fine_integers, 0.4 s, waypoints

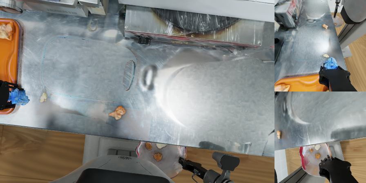R 10 -232 -61, 9 49 -87, -15 -86 -49, 4. L 201 377 73, -2 -41 -91, -100 4 0, 37. Camera 278 15 808, -2 -4 -100, 12 -99 4
955,-23236,-6140,-26169,2337,-612,399,20077,37667,7290,19467,-20247,4112,3674

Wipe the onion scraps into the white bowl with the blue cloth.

972,-23247,-6128,-26170,2335,-615,0,19051,35502,2709,21841,-18161,4661,0
